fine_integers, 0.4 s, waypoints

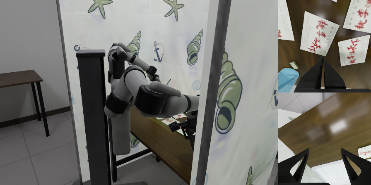R 342 -214 80, -2 -1 -100, 2 100 -1, 89. L 343 398 39, 5 -6 -100, -88 -48 -2, 3. Base. Camera -23 -947 616, 15 93 -34, 99 -16 0
34201,-21444,7962,-337,-31260,232,8899,34329,39818,3943,26771,-15961,1081,253,0,0,0

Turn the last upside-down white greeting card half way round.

34159,-21407,7910,-317,-31268,240,8899,32793,40968,3695,26912,-15624,1170,190,0,0,0
